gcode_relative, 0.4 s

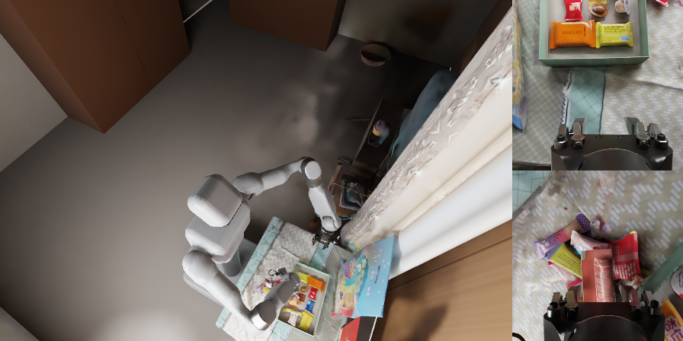R 350 -46 25, -14 -14 -98, 70 69 -20, 56. L 461 301 130, 0 -20 -98, -100 -8 2, 56. Camera 367 -347 1858, -25 47 -84, 88 47 0

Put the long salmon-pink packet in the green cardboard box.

T1 G91 G1 X-0.7 Y-0.6 Z-2.6 A0.0 B0.0 C0.0 S55.8
T2 G91 G1 X0.0 Y0.0 Z0.0 A0.0 B0.0 C0.0 S56.5
